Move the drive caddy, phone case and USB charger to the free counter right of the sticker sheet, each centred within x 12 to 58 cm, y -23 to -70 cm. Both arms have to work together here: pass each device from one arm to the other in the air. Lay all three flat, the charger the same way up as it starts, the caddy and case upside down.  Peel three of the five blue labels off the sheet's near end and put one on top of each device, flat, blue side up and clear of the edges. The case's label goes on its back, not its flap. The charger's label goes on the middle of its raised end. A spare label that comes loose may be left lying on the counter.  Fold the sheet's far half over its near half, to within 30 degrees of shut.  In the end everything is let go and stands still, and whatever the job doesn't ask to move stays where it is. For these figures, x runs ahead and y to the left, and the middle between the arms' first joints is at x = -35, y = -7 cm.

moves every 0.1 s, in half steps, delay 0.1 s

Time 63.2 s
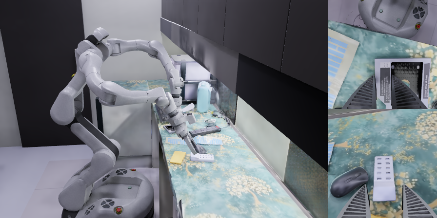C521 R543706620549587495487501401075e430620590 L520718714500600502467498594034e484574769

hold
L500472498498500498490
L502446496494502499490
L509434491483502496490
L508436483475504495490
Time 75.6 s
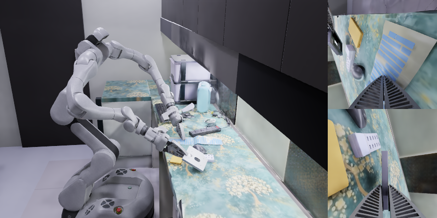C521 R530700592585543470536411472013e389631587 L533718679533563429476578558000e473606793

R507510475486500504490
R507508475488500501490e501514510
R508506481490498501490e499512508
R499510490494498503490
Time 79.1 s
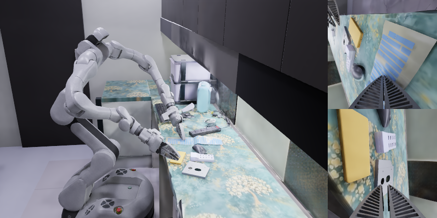C521 R519705601580555476553416486013e388627584 L533718679532563429476578558000e473606793

R510486559501478524500
R515492567499476524500
R521484542499484512500
R523484544501486512500
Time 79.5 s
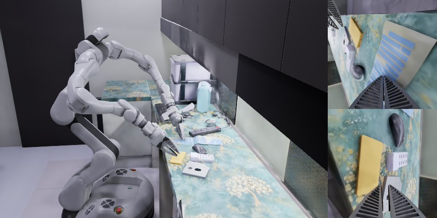C521 R520705612573567487567426494014e393624583 L533718679532563429476578558000e473606793

R515498561501480524500e535510506
R521488546502484514500
R515492547502488514500
R505504562503486524500
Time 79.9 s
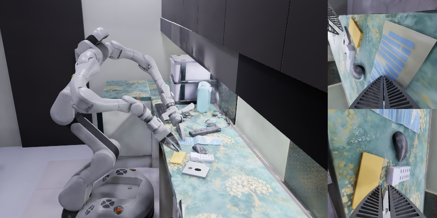C521 R521707623562578495579438501014e400626584 L533718679532563429476578558000e473606793

R516492551502490514500
R513488549502494514500
R499500563502494522500
R508490555502496516500
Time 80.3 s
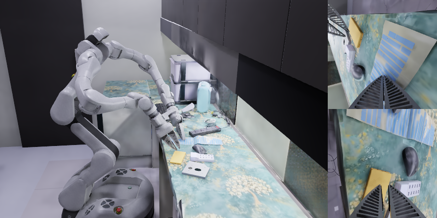C521 R520708633551586499586449505014e408629588 L533718679532563429476578558000e473606793

R504492556502500516500e558524534
R495498563502504522500
R495496565504504520500
R497490563504506518500
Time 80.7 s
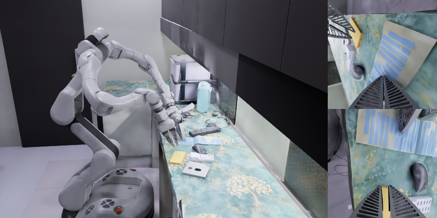C521 R518709645537593500593463505014e421633595 L533718679532563429476578558000e473606793

R487496566502508520500e583490539
R489496568502510520500e591474538
R499488564502512520500
R495492567502510520500
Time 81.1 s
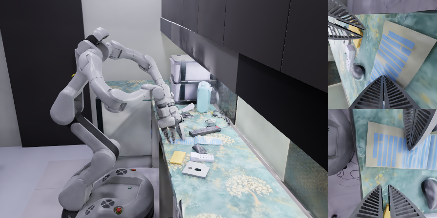C521 R512711657520598499598480499014e436631603 L533718679532563429476578558000e473606793

R494494559502508516500
R495496549502508514500
R493500543502508514500
R492502537501506512500
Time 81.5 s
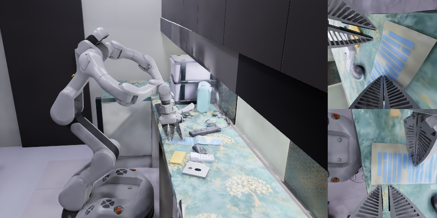C521 R509712668507600499600493493014e448626612 L533718679532563429476578558000e473606793

R493502531501504510500
R492504523501504508500e526480517
R496506515e519480512
R507502507
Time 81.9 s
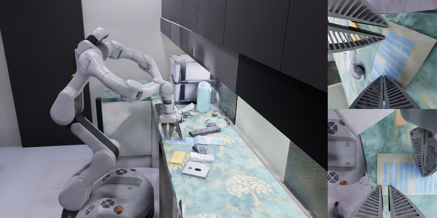C521 R508714672502600499600498492014e452625616 L533718679532563429476578558000e473606793

R501508506500502502500
R496510504
R495512507500502504500e513484505
R491514509e515482504
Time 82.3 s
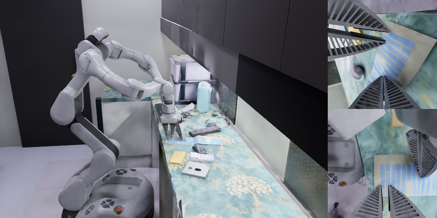C521 R506716673500600499600500491014e454623617 L533718679532563429476578558000e473606793

R507502505
hold
hold
Re508490501
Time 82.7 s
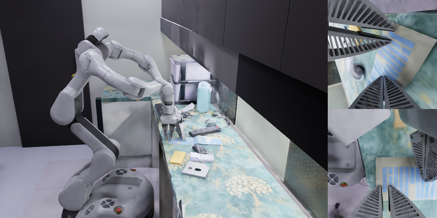C521 R507717674500600499600499491014e455622617 L533718679532563429476578558000e473606793

Re508490501
R506494497
hold
hold
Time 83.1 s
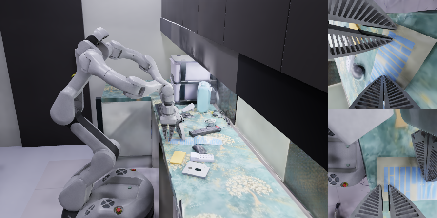C521 R507716674501600499600499491014e455621617 L533718679532563429476578558000e473606793

hold
hold
hold
hold
hold
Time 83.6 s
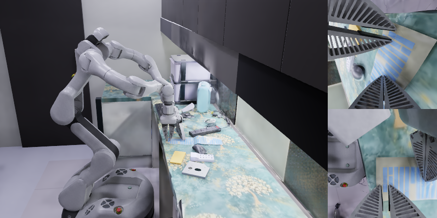C521 R507716674501600499600499491014e456621617 L533718679532563429476578558000e473606793

R502502500
R504500500500502502500 L500504500
L500504500
R500500504e506490501 L498504502
R501500506e506490501 L498504502
